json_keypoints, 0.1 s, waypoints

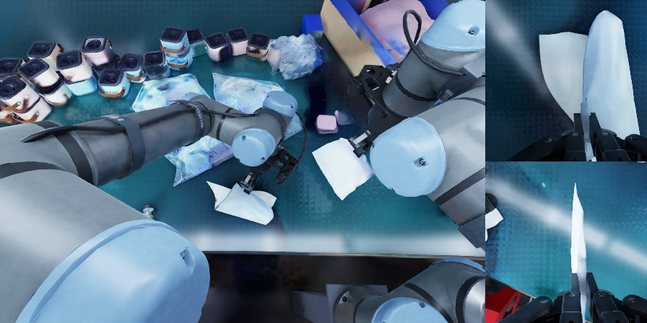R 360 -266 247, -1 0 -100, 47 -88 -1, 8. L 341 -8 33, -33 21 -92, -78 48 39, 9. Camera 80 5 747, 44 1 -90, 1 -100 0
{"right": {"points": [361.1, -266.2, 366.9, 353.7, -253.1, 247.0, 366.9, -278.2, 246.8]}, "left": {"points": [380.9, -33.7, 143.0, 329.9, -1.3, 38.3, 352.2, -15.1, 27.1]}}

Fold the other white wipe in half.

{"right": {"points": [361.0, -266.9, 366.5, 355.7, -257.6, 246.5, 365.0, -275.3, 246.4]}, "left": {"points": [381.3, -33.4, 142.7, 333.3, -2.8, 36.5, 348.9, -12.5, 28.6]}}
